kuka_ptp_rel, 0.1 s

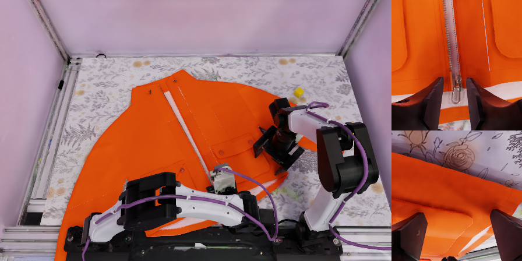R joints 11 100 56 -47 -2 54, 252 -221 21, -1 2 -100, -69 -73 -1, 81. L joints -87 127 90 -69 -47 -112, 125 -57 38, 72 22 -65, 31 -95 2, 29. Camera -173 0 971, 50 2 -86, 1 -100 -2

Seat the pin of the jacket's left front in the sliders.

R: GRIP(80.4)
L: PTP_REL {A1 0.03, A2 -0.10, A3 -0.20, A4 0.20, A5 0.02, A6 0.04}
L: GRIP(29.0)
